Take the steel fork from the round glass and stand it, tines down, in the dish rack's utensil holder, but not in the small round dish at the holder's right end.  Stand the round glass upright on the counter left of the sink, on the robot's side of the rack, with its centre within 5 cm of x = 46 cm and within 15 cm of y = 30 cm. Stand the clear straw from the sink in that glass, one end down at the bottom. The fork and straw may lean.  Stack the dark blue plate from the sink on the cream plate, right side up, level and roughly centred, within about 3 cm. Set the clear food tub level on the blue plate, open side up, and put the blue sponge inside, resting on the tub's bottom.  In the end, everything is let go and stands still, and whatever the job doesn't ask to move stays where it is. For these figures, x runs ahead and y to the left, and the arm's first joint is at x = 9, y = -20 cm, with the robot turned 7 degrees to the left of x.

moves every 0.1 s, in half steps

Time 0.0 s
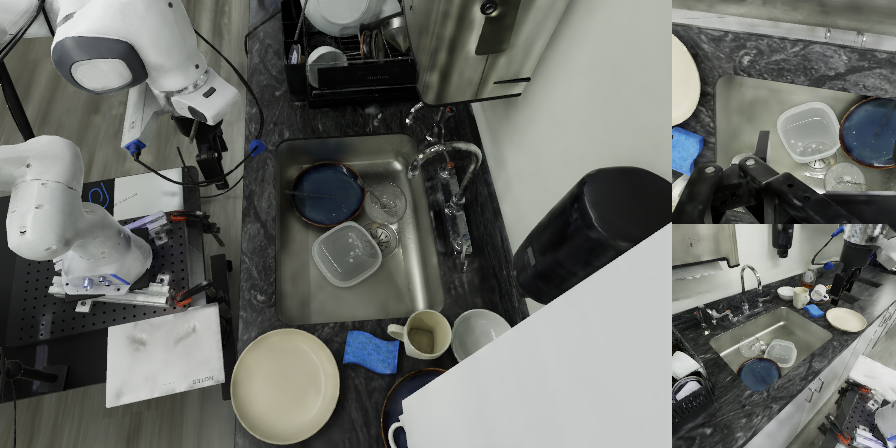C563 R447668365508599488482513598087e323603350

R520518513502504499460
R541536527503508498460
R557552539503510498462
R567564549503512498473
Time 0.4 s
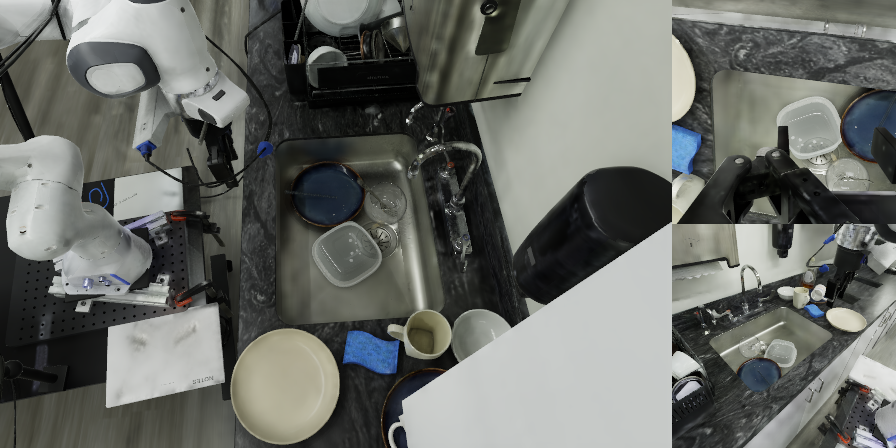C563 R451672367509599488485513598058e327601351

R571566554506514498483
R571564554506514498493
R571562554508516497500
R574560554506516495500
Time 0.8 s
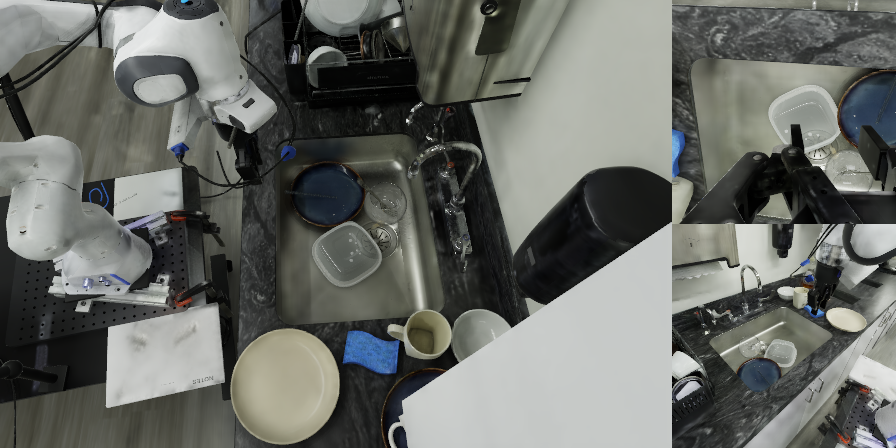C563 R460683374510599489491512599045e338597354

R574556554506516495500
R575554553508514497500
R578552554508514497500
R580552552506516498500
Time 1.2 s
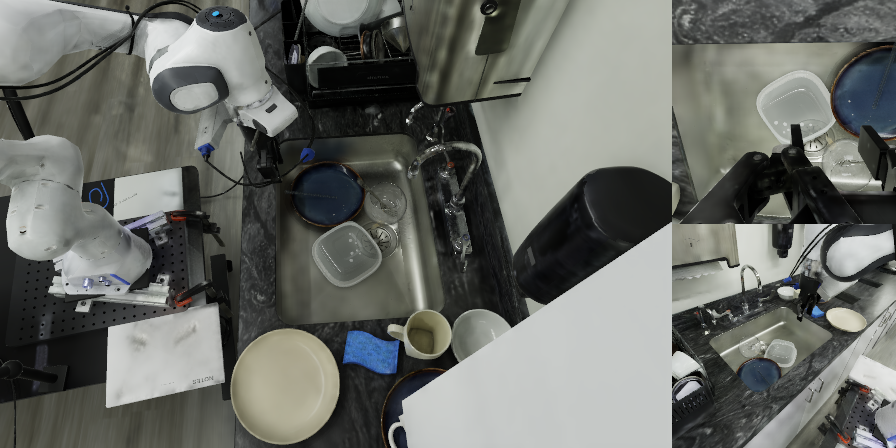C563 R469691380511599490498510599045e350595357

R580554552506516498500
R583556553506516498500
R583556550505516496500
R585556549505516496500
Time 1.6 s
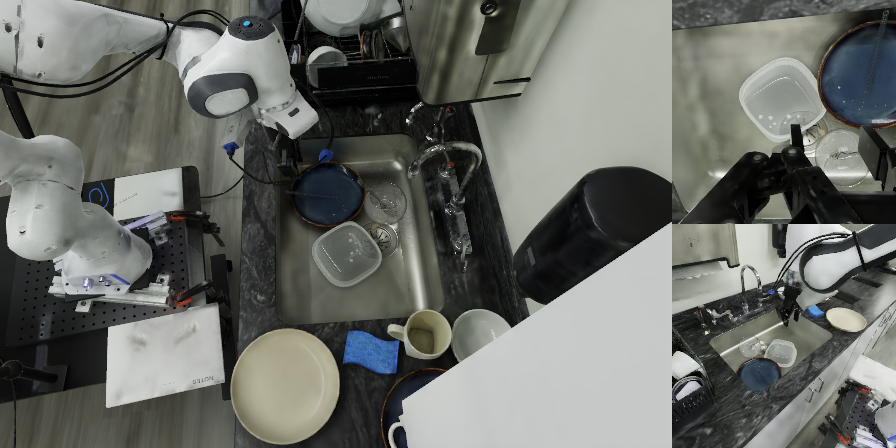C563 R478700388512599492505507600045e363594360

R585556546505514496500
R585554543504514495500
R587556542502514493500
R588556544501514494500
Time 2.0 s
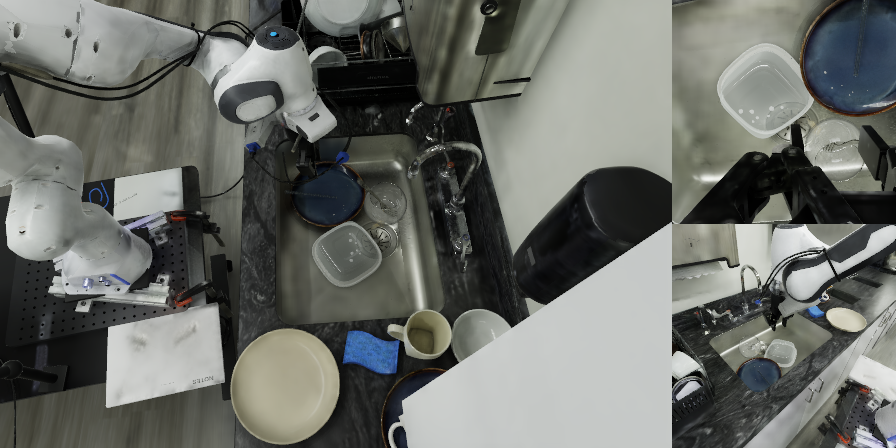C563 R487709395513599494512505599045e376595362

R585556543501514494500
R587558545502514496500
R588558546504514495500
R584554544504512495500
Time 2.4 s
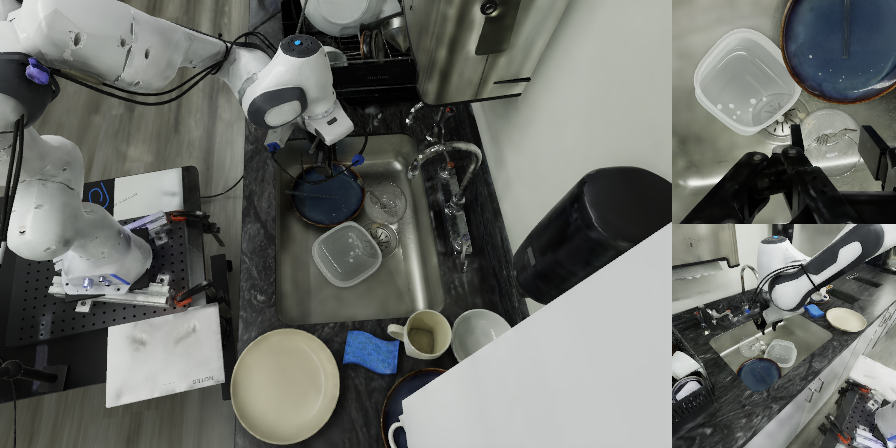C563 R497718400513599495518503598045e389599365

R568540536501510494500
R560532532501508494500
R553526530501508494500
R548520527501506494500
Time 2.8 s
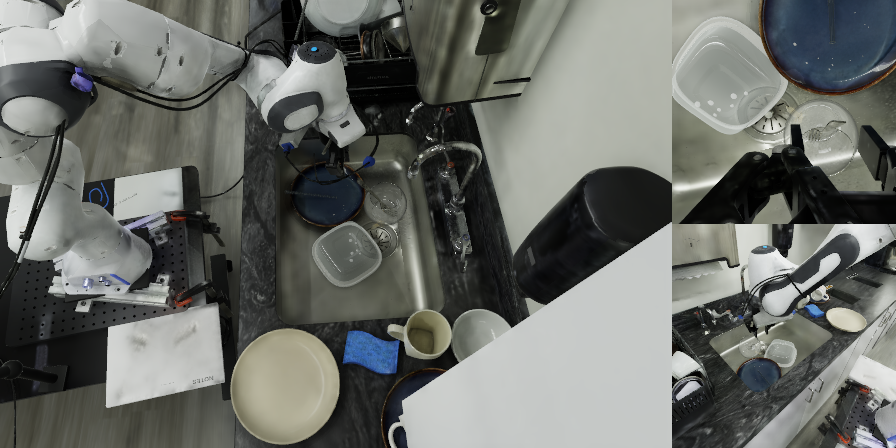C563 R503724405514599495522501597045e398603366

R545518523499506496500
R540516520499504496500
R536512515499504496500
R532510513499504496500
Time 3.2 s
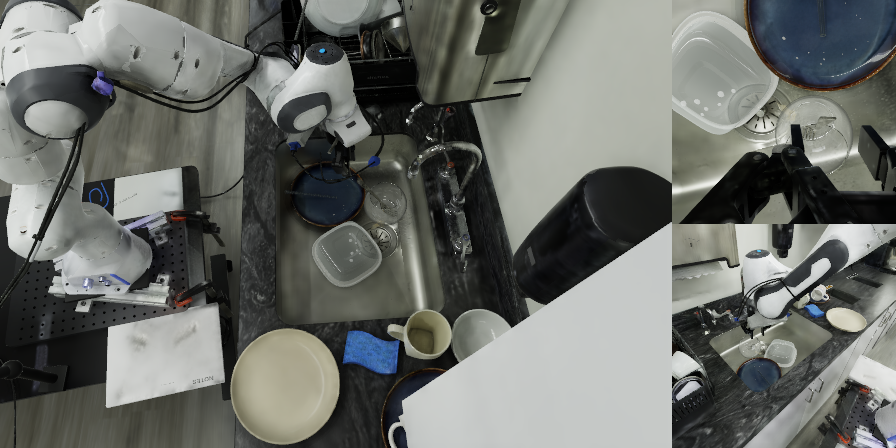C563 R507726407514599496524501597045e402605368

R531508511499504496500
R531508511499504496500
R530508510498504494500
R526506508498502494500
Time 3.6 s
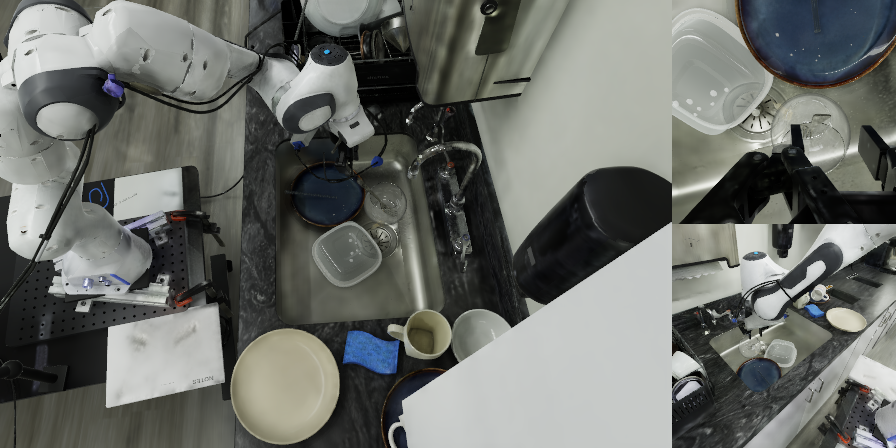C563 R509728409514599496526500597045e404607368

R522502506
R520498503
R518496501
R517494500
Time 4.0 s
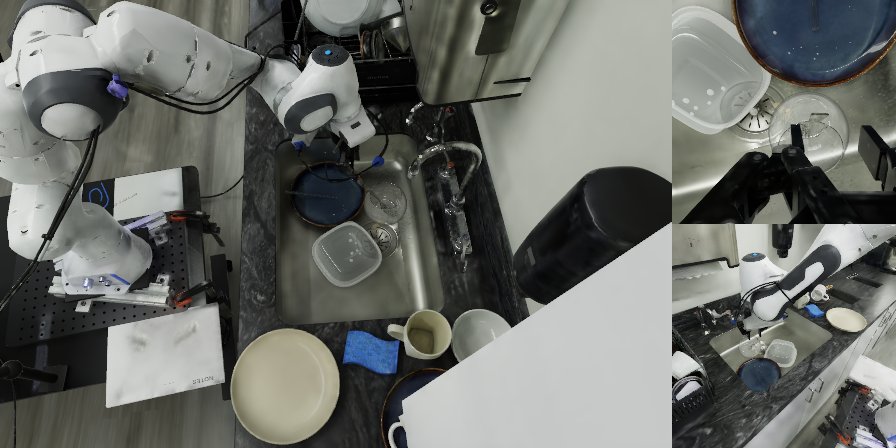C563 R510729409515599496526500597045e405607369

R516496501
R513498500
R508500501
R504500502
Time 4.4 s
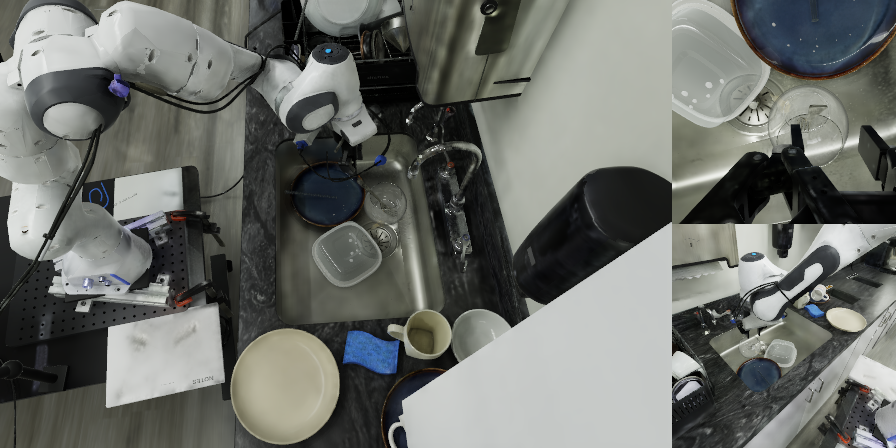C563 R511728409517598495526501597045e405608369

hold
hold
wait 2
R502528496498498487500
R508554494493498475500
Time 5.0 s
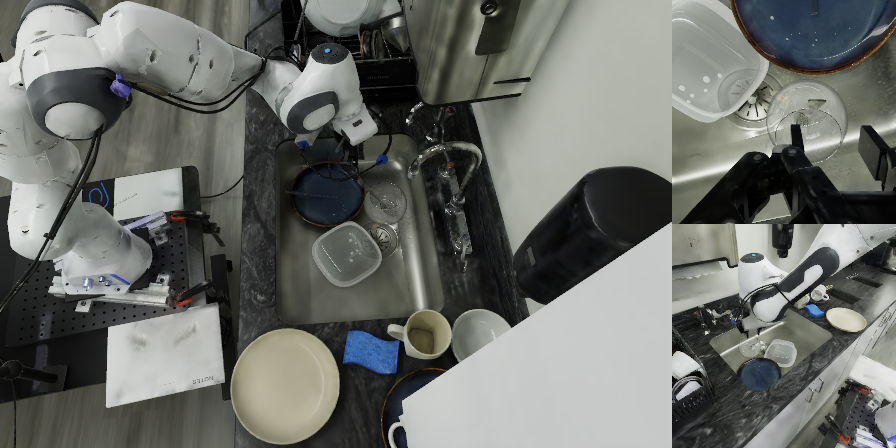C563 R513729409521598494526501597045e406608370

R501562494493498475500
R492570496496498481500
R492560496498498484500
R497548492496500485500
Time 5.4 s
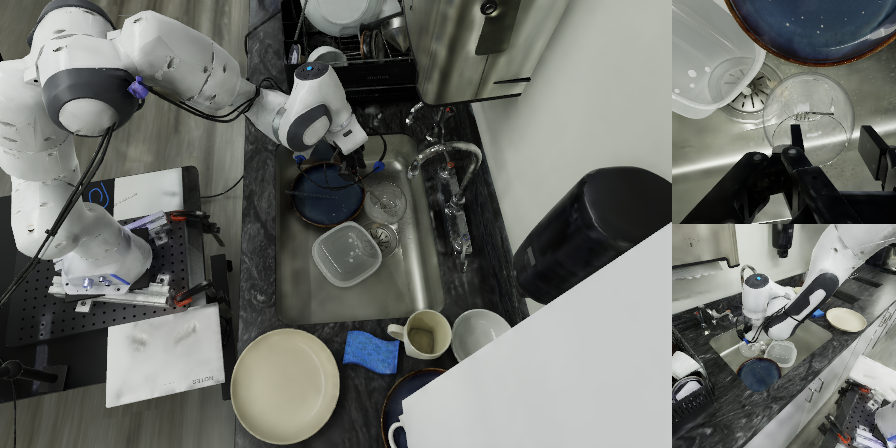C563 R514739409532594491525501597045e409611373

R497540492498500487500
R494526495500500493500
R495520496
R494516495
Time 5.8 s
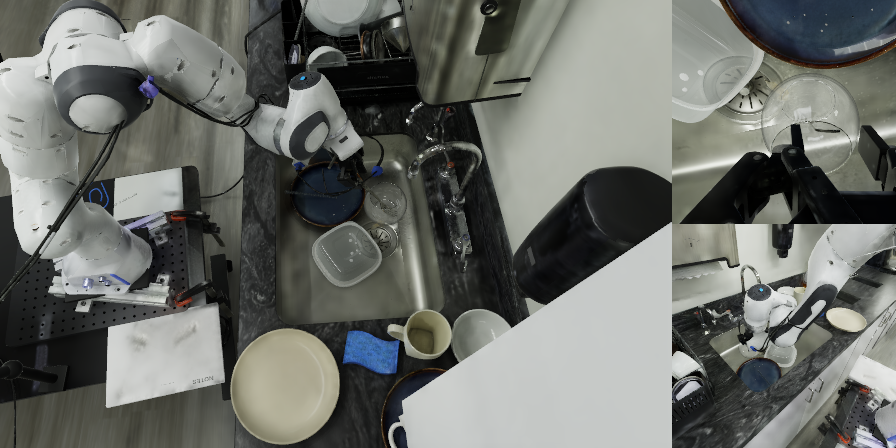C563 R515744409536593490524501597045e411613375

R497516492
R498518494
R499518496
R500516497
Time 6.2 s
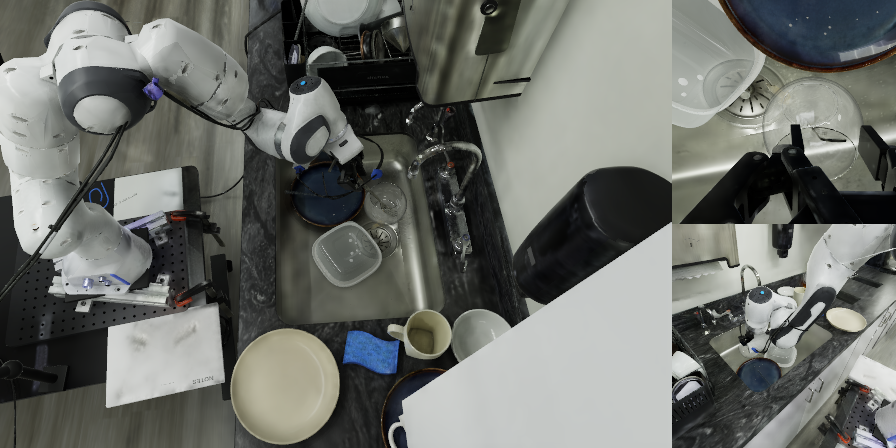C563 R515746408536593490524501597045e412614375

R500514497
R502510499
R502506499
R503504500500500500460
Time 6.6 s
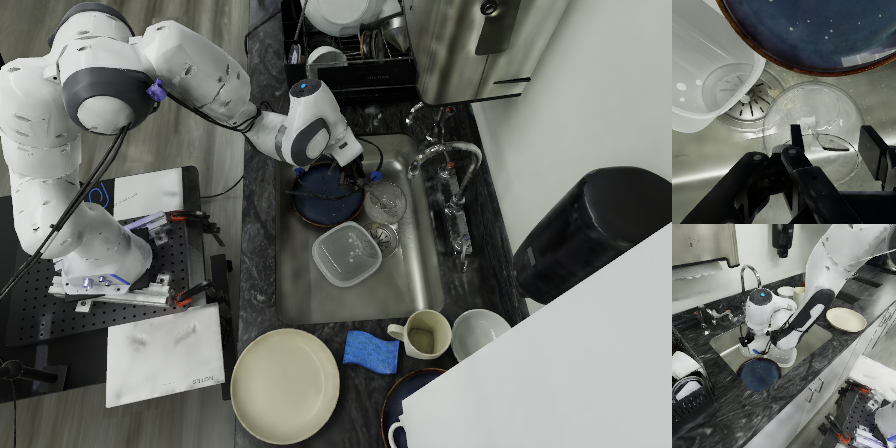C563 R515748408536593490524501597043e413615376

R503502498500500500460
R503500498500500500460
R502500499500500500469
R502500499500500500479
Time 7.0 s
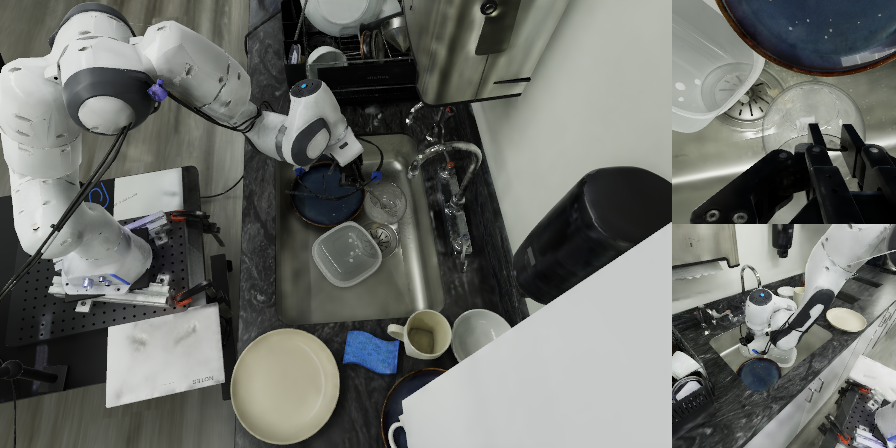C563 R515748408536593490524501597019e413615376

R502500499500500500481
R502500499500500500481
R502500499500500500481
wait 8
R488478501
R476456505
R459420509
R438388512
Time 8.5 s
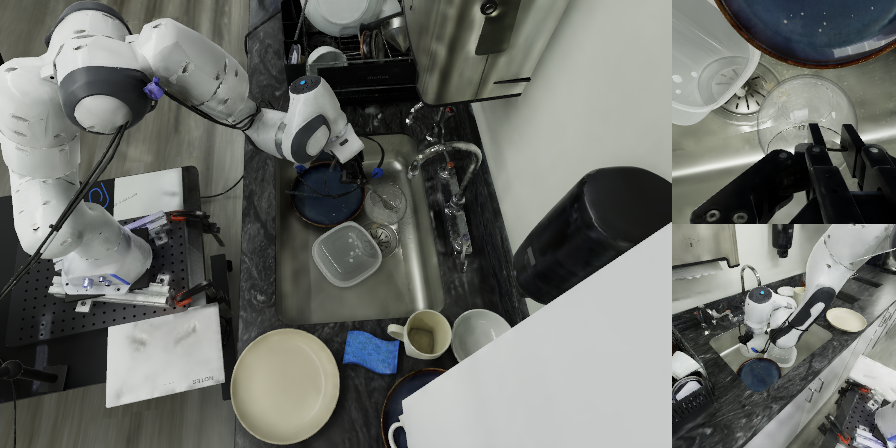C563 R515744409537592491524500597019e410613375

R414364512
R396350511500498507490
R407388503499498508490
R398392507502492513490
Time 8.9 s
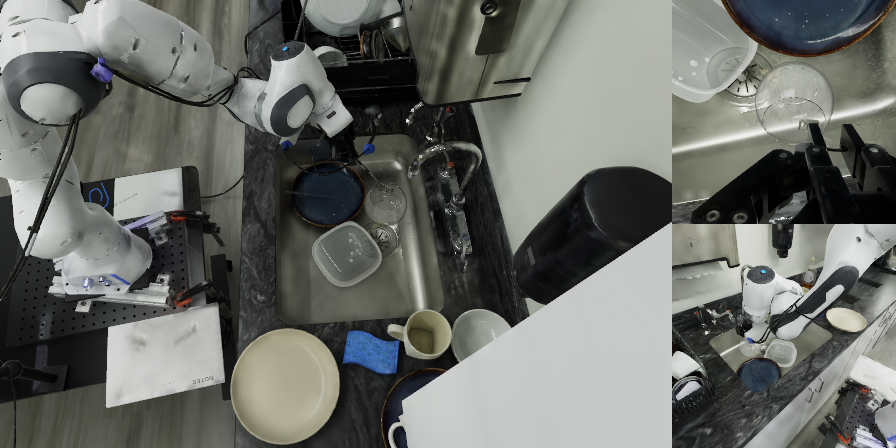C563 R508725413538592492523499597019e398604371

R390398511503488518490
R381390522505482524490
R377378526505478524490
R373372528507476525490
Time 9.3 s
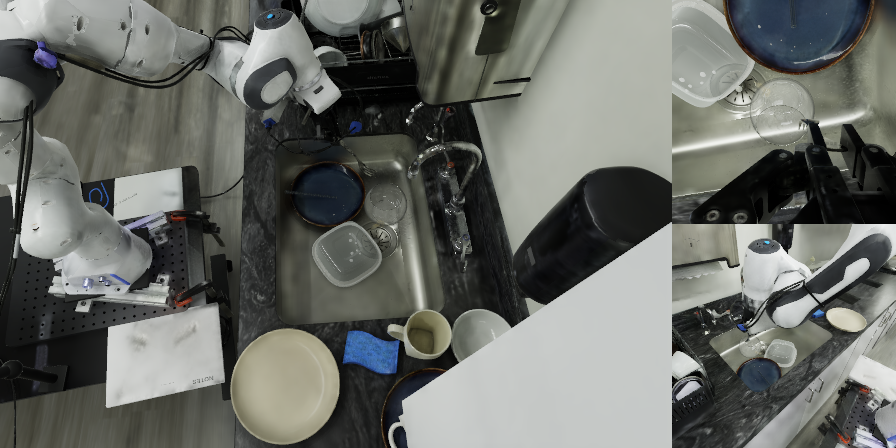C563 R497710418530595497516498599019e385598368

R372374529508476524490
R371378532508476524490
R372380537509474526490
R378384547509474526490
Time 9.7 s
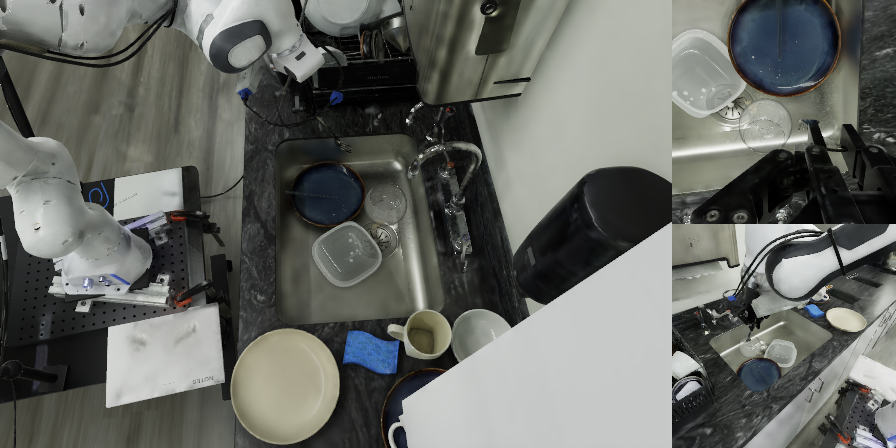C563 R483692423520598503506496600019e371594363

R385386557511474524490
R397392573511474524490
R406398584511474524490
R418408600511474524490
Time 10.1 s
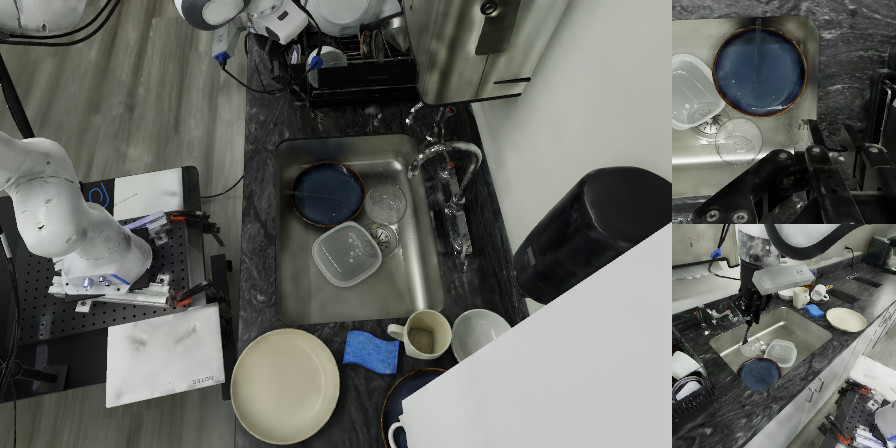C563 R471675433511599509495492600019e365594361

R426414611511474524490
R439428612510478523490
R452442609507480522490
R461454605507480522490
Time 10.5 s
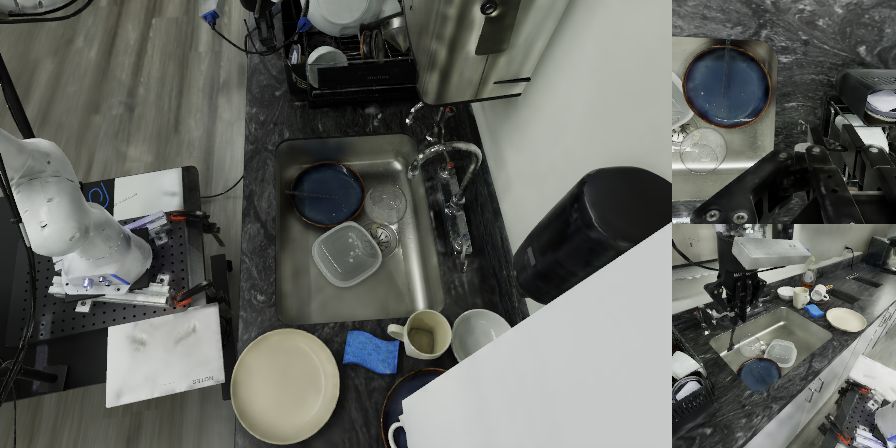C563 R463664447503599513487488598019e367594363

R472470579504486519490
R475474579506486518490
R472474586506486518490
R468470597506486518490
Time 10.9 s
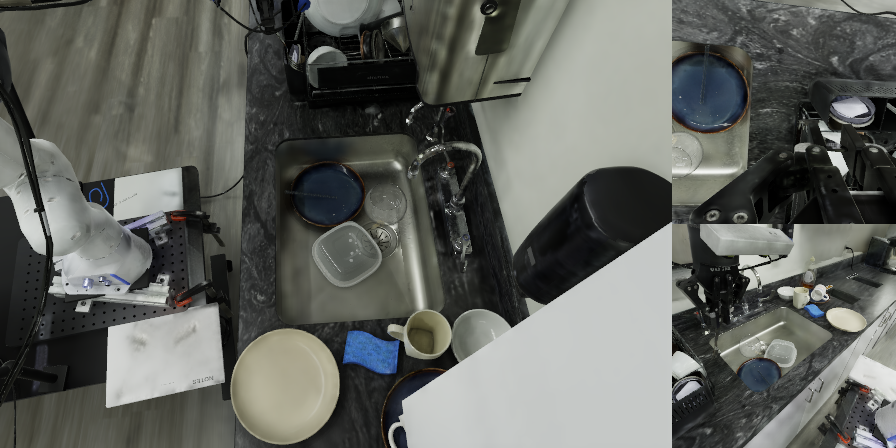C563 R462661458497599515483485597019e373595368

R469472609506486518490
R473478613505488516490
R479482614505490516490
R483490616505492516490
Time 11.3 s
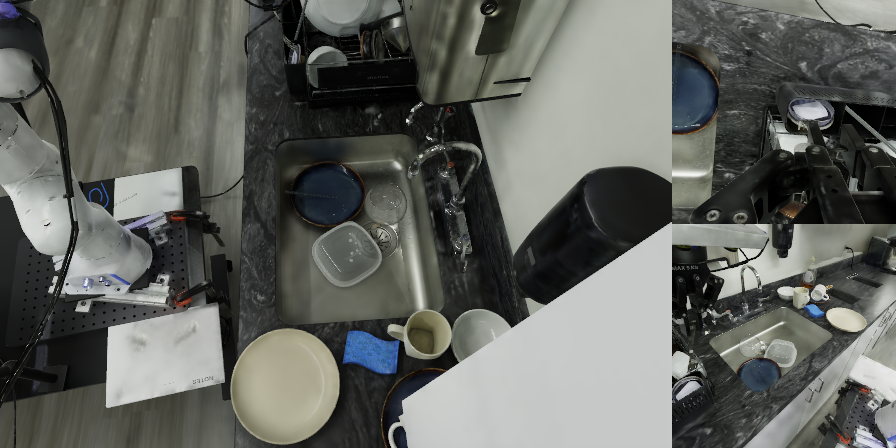C563 R460658472493598516478483596019e381598375

R486494614504492515490
R487496615504492515490
R488494587502494513490
R490494586501494512490
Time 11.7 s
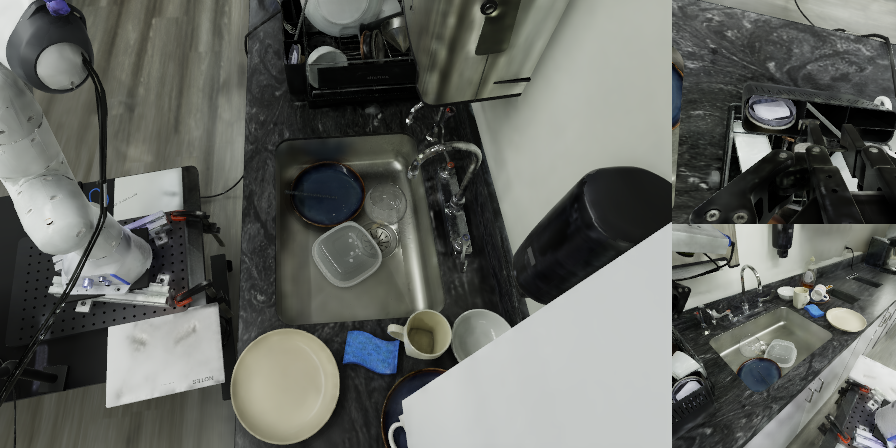C563 R460659486488598518476479595019e390604383

R491494587500494510490
R490492593500494510490
R489494578499496508490
R492496572498496507490
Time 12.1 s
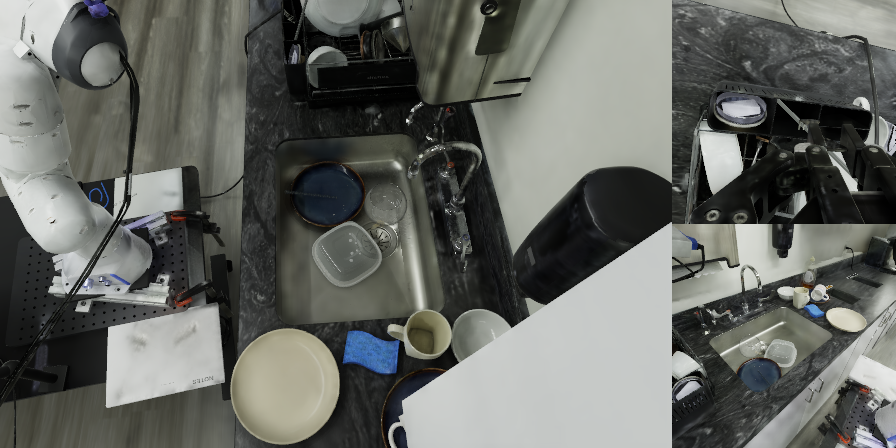C563 R460659497485597519475478594019e396610391

R494494562498496507490
R492492556499496506490
R492490549499496506490
R490492543499496506490
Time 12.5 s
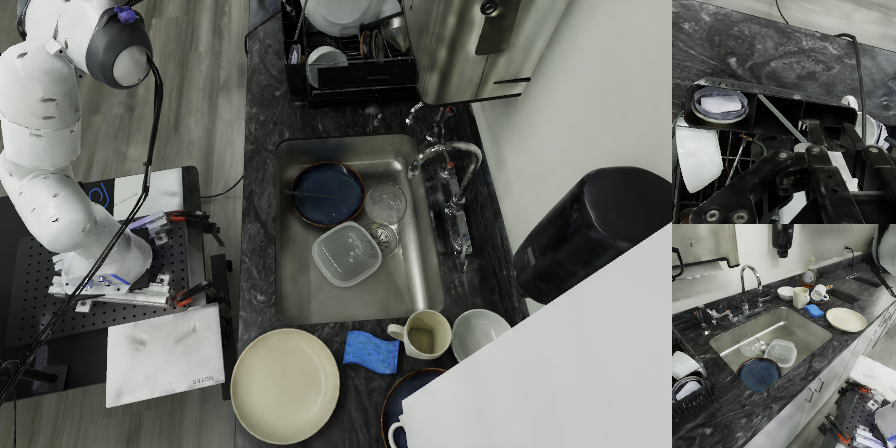C563 R461660505484597519474477594019e401617398

R489490536
R489490531
R486490528
R485492526
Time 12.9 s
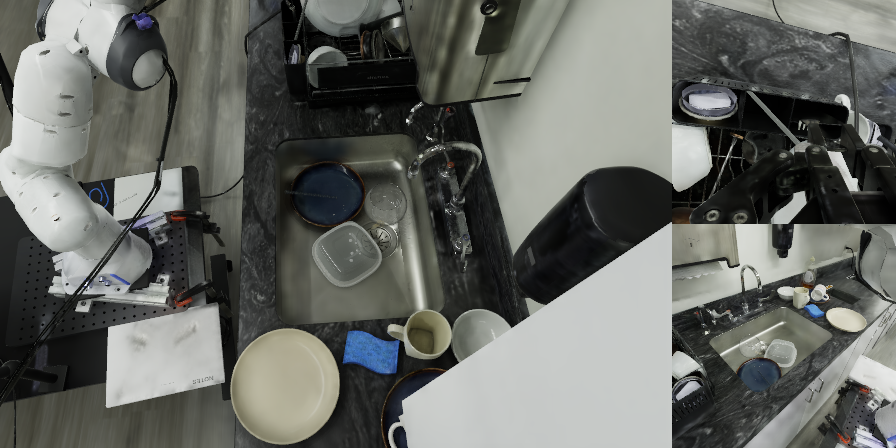C563 R461660509483597519474477594019e403623403

R485492526
R484492519
R485492514
R486492508
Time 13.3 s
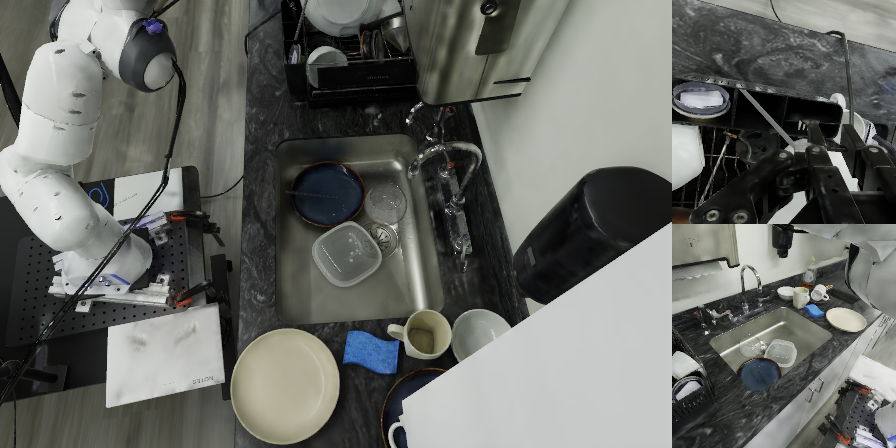C563 R461660511483597519474477594019e405627406

R485490504
R484490502
R483490500
R484492502
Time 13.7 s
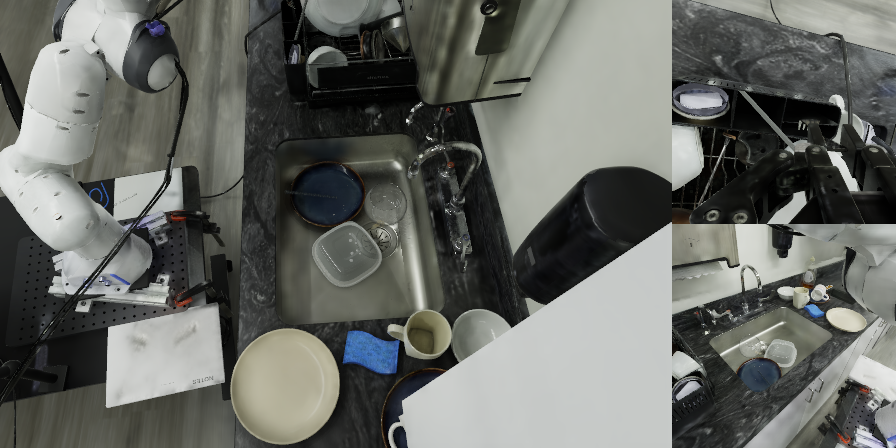C563 R461659511482597518473477594019e405629407

R488496501
R493498500
R499502498
hold
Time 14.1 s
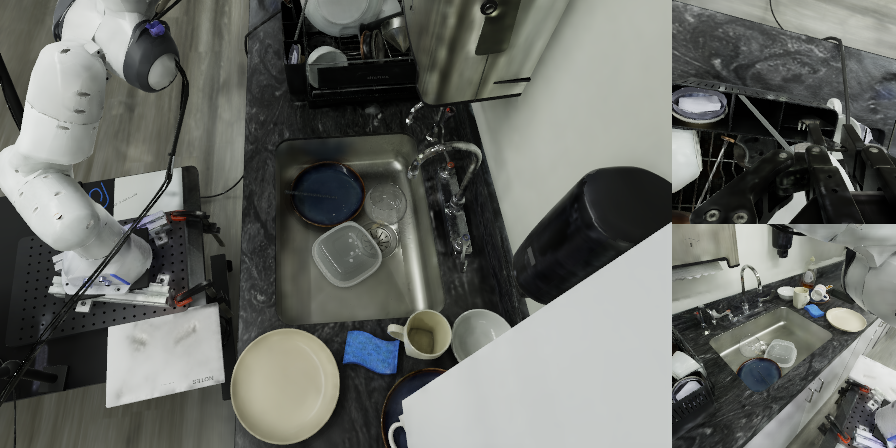C563 R459659512482597518473477594019e405629408

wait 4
R496528505494498499490
R494558512489498498490
R492556513490498497490
R489570521488500497490e497526525
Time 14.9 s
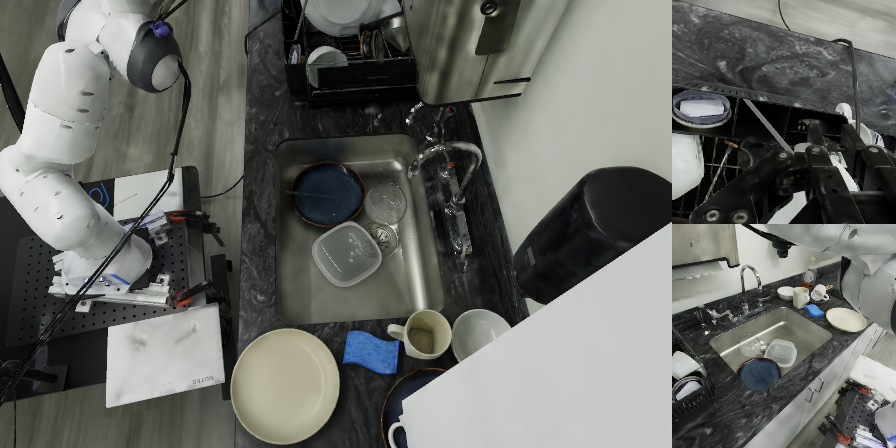C563 R459665512481597514472482594019e405631410

R491576524486500495490
R494558519491502494490
R493560520492502489490e482486503
R493556518494502482490e472460489
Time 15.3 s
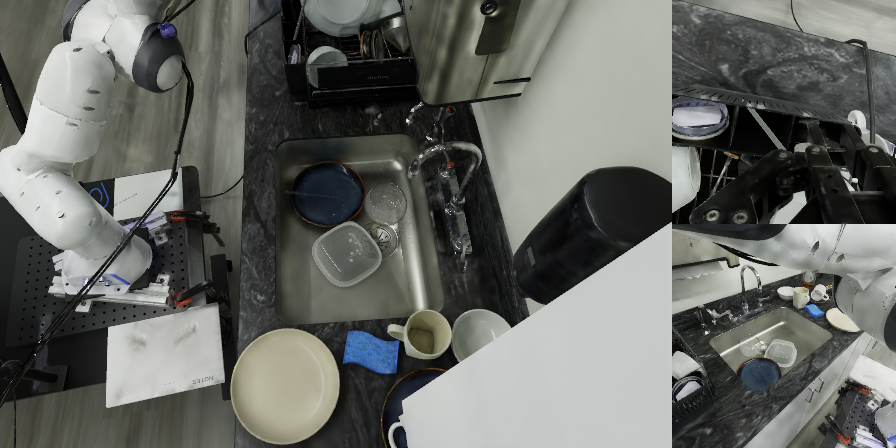C563 R457675515483598508472487595019e404634412

R491544512494502482490
R488542501492502483490
R488532491492502483490
R492528489494502485490
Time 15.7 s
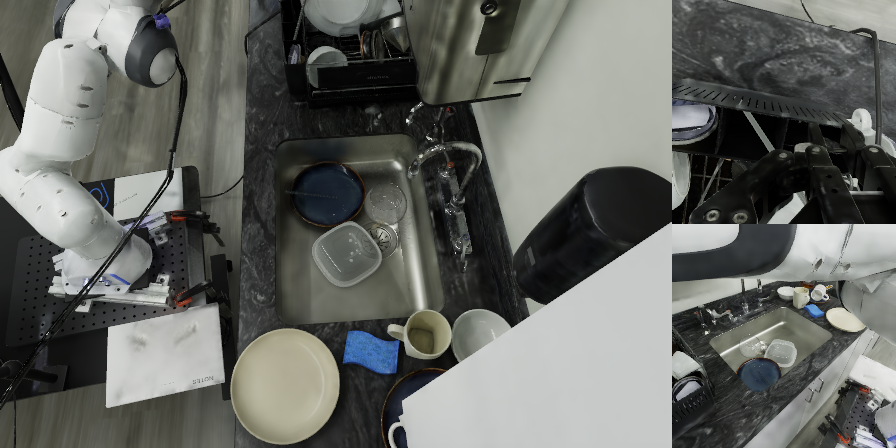C563 R456683518490599505472492596019e402632413

R493524488494502485490
R495516486496502488490
R498514487497502490490
R499512486498502491490
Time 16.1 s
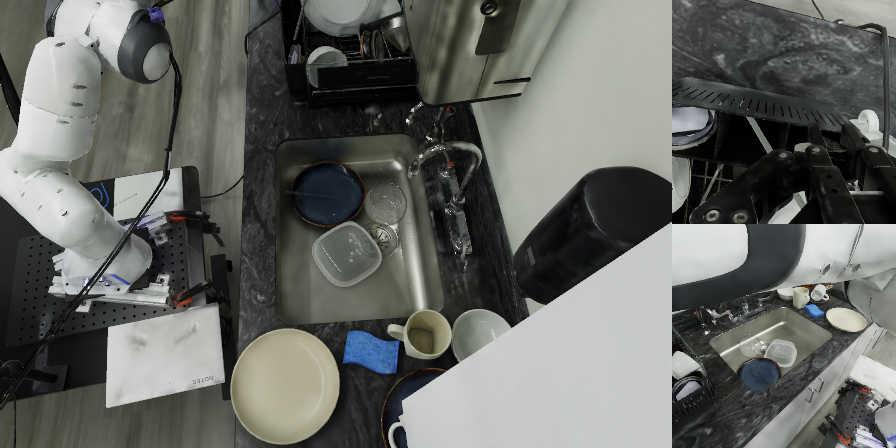C563 R455686518494600503472495596019e400629412

R500514487497502492490
R500514490497502492490
R500510490498502494490
R500508493500502493490
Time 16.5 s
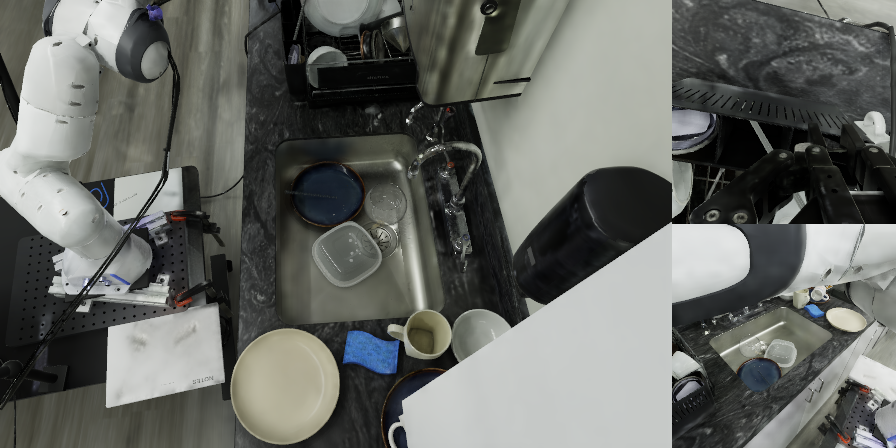C563 R455688518495600502472497596019e399629412

R501504492501502494519
R503502490501500494519
R503502490499500496519
R502500489499500496510
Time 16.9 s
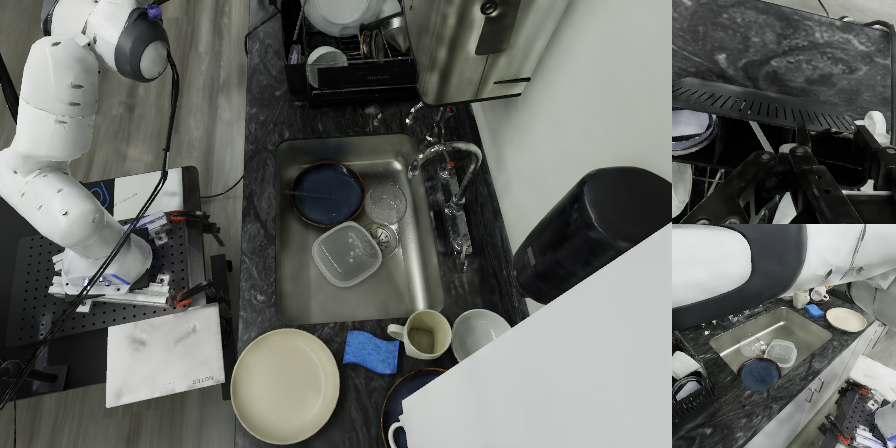C563 R455689518496600502472497596038e399628412

R501498492
R501498492
R498500491
R497502492
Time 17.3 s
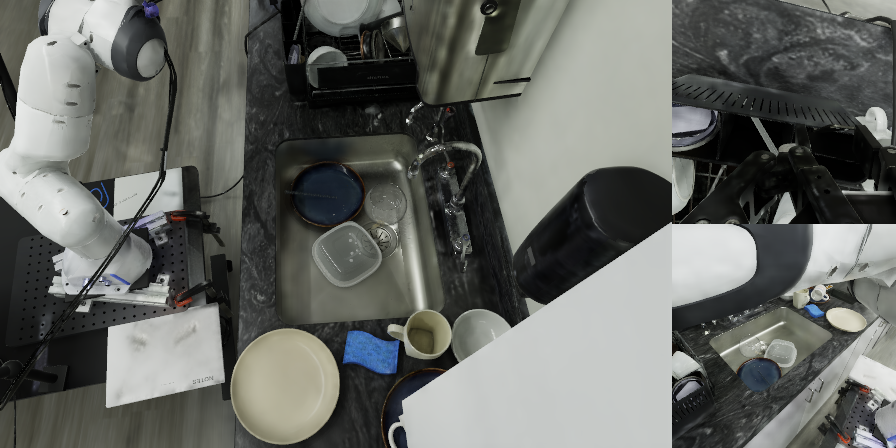C563 R455688518497600502472497596038e399627411

R495504494
R498504497
hold
hold
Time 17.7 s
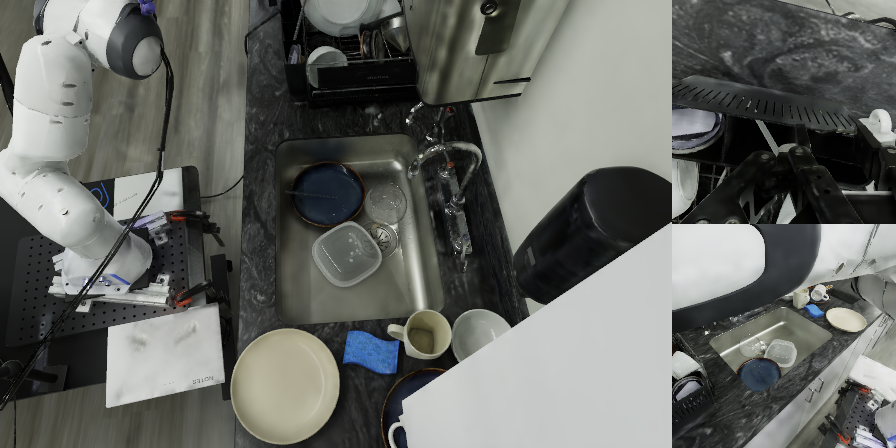C563 R455689517498600502472498596038e398626410

hold
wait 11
R500466503
R500432503
R506426475503506500500
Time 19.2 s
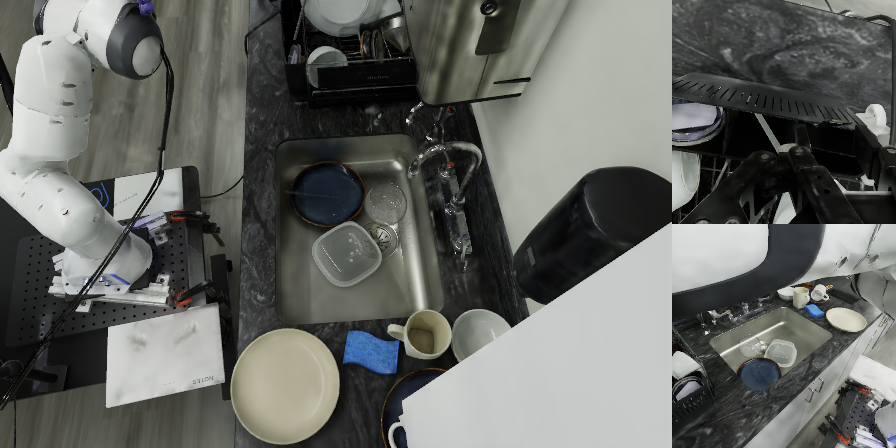C563 R455684517499600503472497596038e398625410

R513434448506512501500
R511462444504512502500
R512484423504518502500
R511500409506522501500
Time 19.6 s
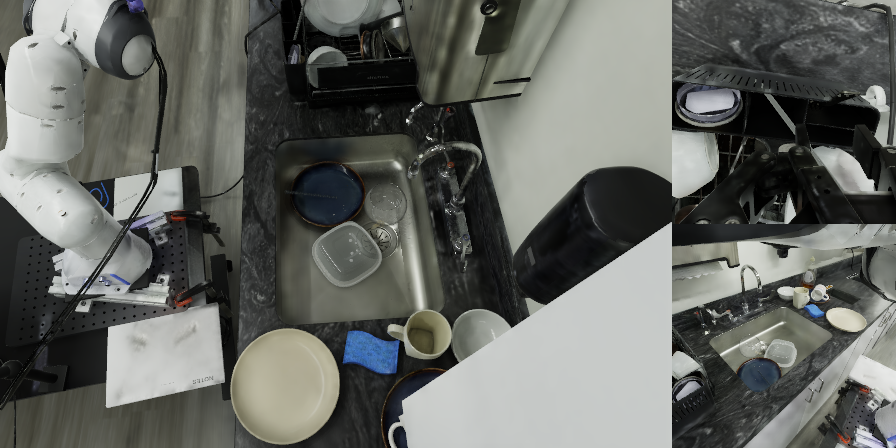C563 R460676512500600507477493597038e397620405

R510512394506524501500
R502512400506520501500
R500512394506522501500
R498510391507524500500
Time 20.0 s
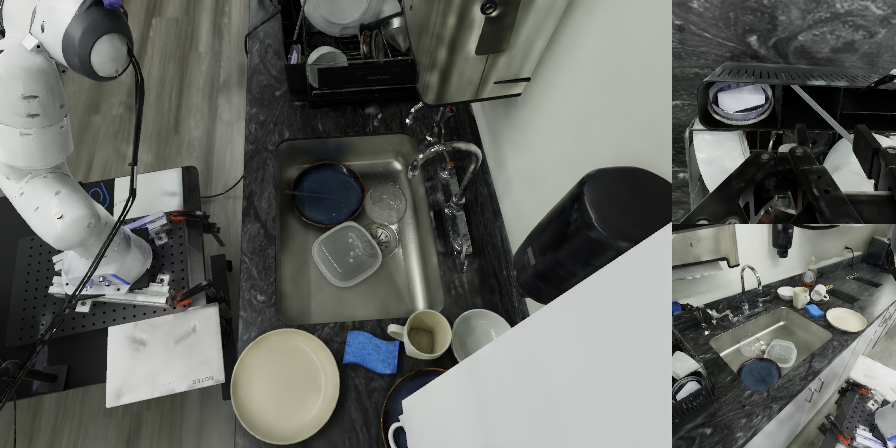C563 R464677501502599511486490598038e394611395

R500512384507526500500
R497510400507522500500
R497510397507522500500
R497510397510524500500
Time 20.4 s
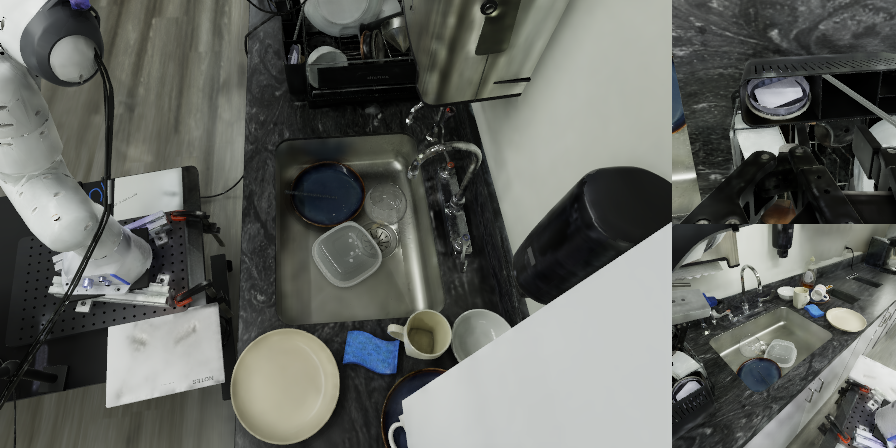C563 R468677489504599514496486599038e389604386

R501512392510526500500
R497512407507522500500
R499514406509522498500
R502516406510522500500
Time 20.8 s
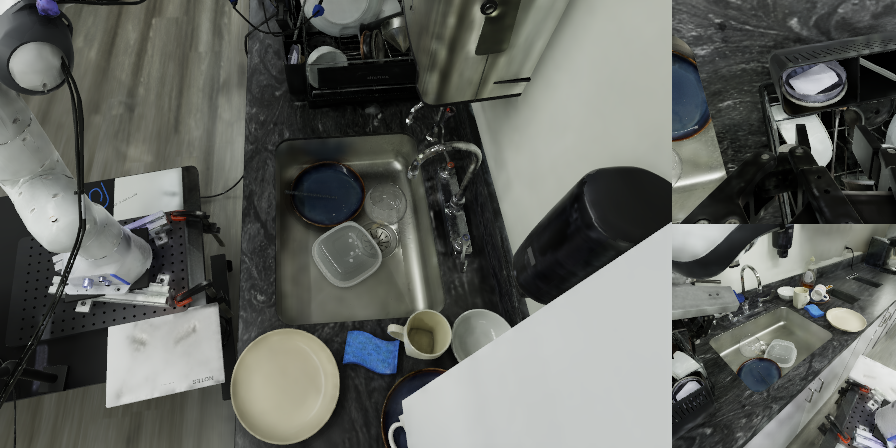C563 R471678476507598518506482598038e384600378

R507518400512524499500
R502514416509520498500
R506520418509518498500
R508526421509518498500
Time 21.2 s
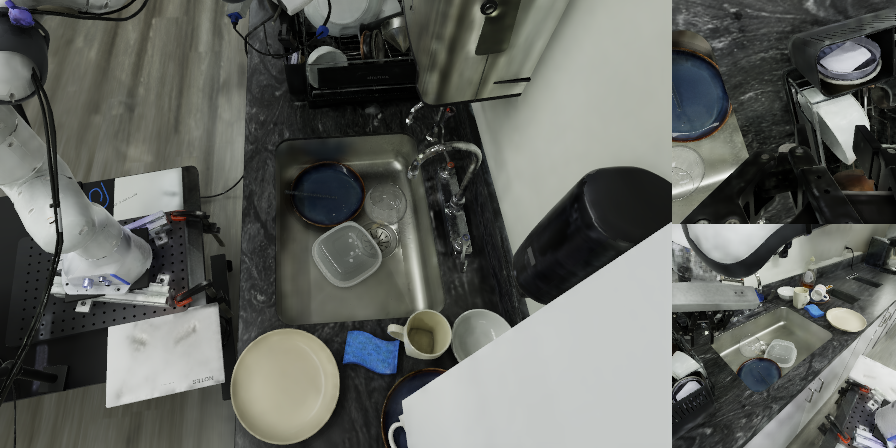C563 R476680465510597521515477596038e380597372

R516532415512520499500
R525542413512522499500
R530546414512520499500
R531550419510518497500
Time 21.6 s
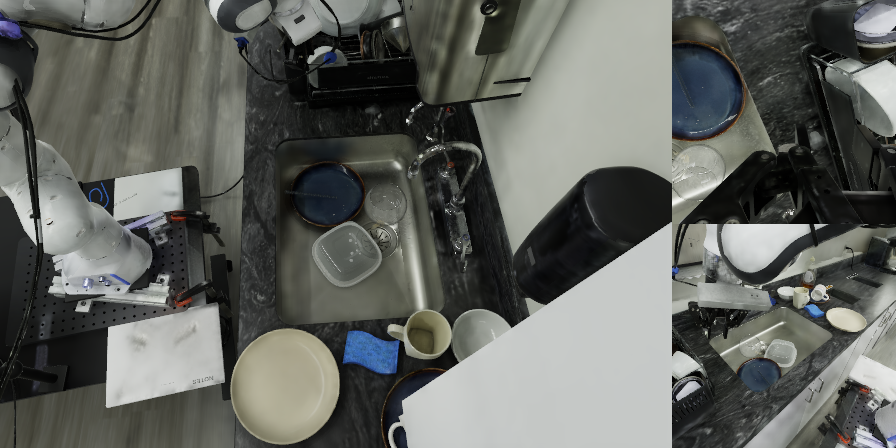C563 R482686454514596525526472593038e379596369

R517538442507512500500
R517542450507512500500
R523546455507512500500
R535554451509512498500
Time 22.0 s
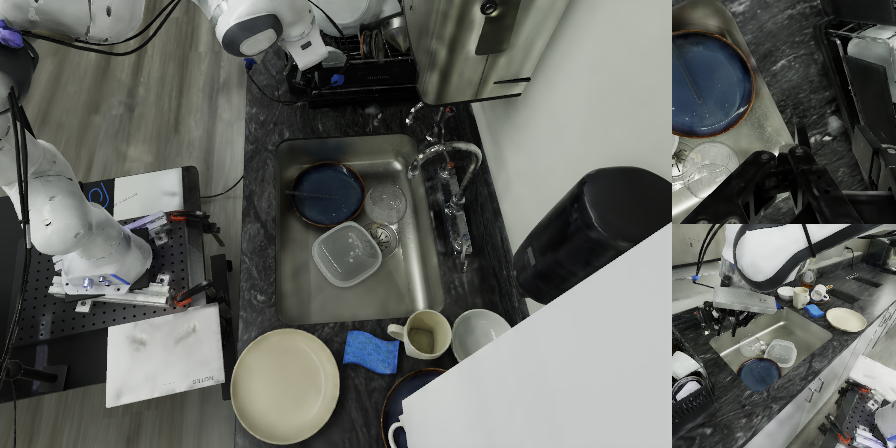C563 R488691446517595527532469589038e379596368

R529550458507510500500
R535558461507510500500
R541562461507510500500
R549568458506512498500
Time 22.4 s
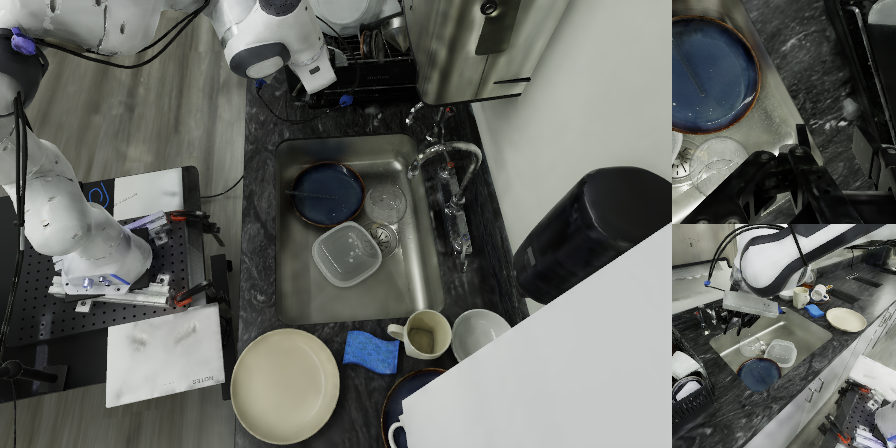C563 R494698439519594529538465586038e383597369

R541560464504510499500
R542562463504510499500
R543564465507512500500
R550568460509512498500
